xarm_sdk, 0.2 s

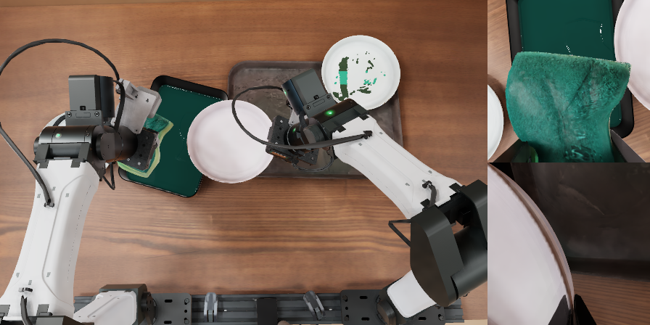R 311 -24 111, 11 43 -89, -22 -87 -45, 4. L 309 224 191, 37 -16 -91, -38 -93 1, 45. Camera 32 28 920, 30 1 -95, -2 -100 -2
right.set_servo_cartesian([311.3, -23.7, 111.4, -153.4, 0.2, -14.4])
right.set_gripper_position(32)
left.set_servo_cartesian([308.7, 223.6, 190.5, 179.5, -24.0, -21.9])
left.set_gripper_position(408)

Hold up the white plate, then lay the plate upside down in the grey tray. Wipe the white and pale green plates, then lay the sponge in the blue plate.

right.set_servo_cartesian([311.1, -23.6, 109.4, -153.7, 0.5, -14.3])
right.set_gripper_position(0)
left.set_servo_cartesian([313.0, 223.8, 201.2, 180.1, -26.6, -23.2])
left.set_gripper_position(5)
